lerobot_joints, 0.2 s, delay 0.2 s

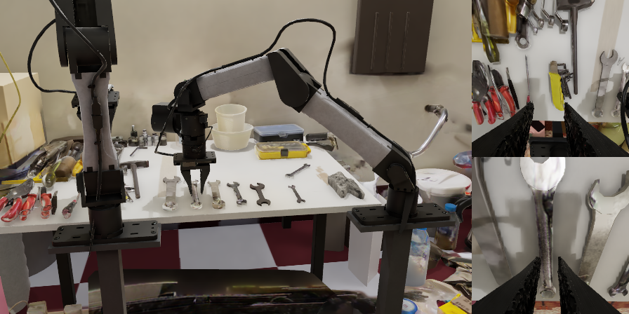R joints 63 145 126 -73 -1 64, 214 121 18, -3 -2 -100, -2 -100 2, 24. L joints 9 78 68 -68 2 9, 261 346 166, 20 0 -98, -1 -100 0, 39. Camera -845 166 456, 94 -13 -32, -14 -99 0
{"right_j1.pos": 62.9, "right_j2.pos": 145.0, "right_j3.pos": 126.4, "right_j4.pos": -72.8, "right_j5.pos": -1.1, "right_j6.pos": 64.0, "right_grip.pos": 25, "left_j1.pos": 9.0, "left_j2.pos": 77.9, "left_j3.pos": 67.7, "left_j4.pos": -68.4, "left_j5.pos": 2.1, "left_j6.pos": 8.7, "left_grip.pos": 42}

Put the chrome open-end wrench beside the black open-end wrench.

{"right_j1.pos": 58.8, "right_j2.pos": 129.6, "right_j3.pos": 110.4, "right_j4.pos": -66.5, "right_j5.pos": -0.5, "right_j6.pos": 66.0, "right_grip.pos": 25, "left_j1.pos": 9.0, "left_j2.pos": 77.9, "left_j3.pos": 67.7, "left_j4.pos": -68.4, "left_j5.pos": 2.1, "left_j6.pos": 8.7, "left_grip.pos": 43}
